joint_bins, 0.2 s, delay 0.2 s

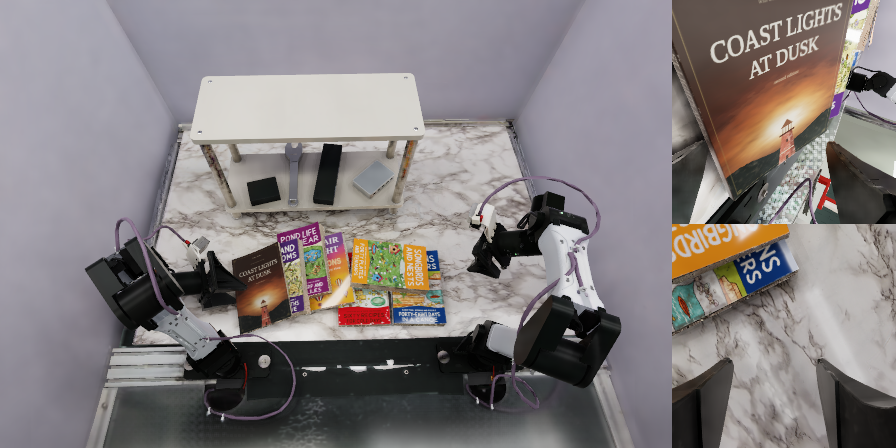R joints -24 71 53 -68 -42 -84, 216 -304 123, 30 59 -75, 89 -46 -1, 64. L joints 40 98 41 -65 54 42, 165 290 54, 28 -82 -49, 11 -48 87, 86. Camera -146 52 945, 49 -2 -87, -3 -100 0

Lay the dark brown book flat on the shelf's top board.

128 128 128 128 128 128 189 130 134 127 133 127 131 254
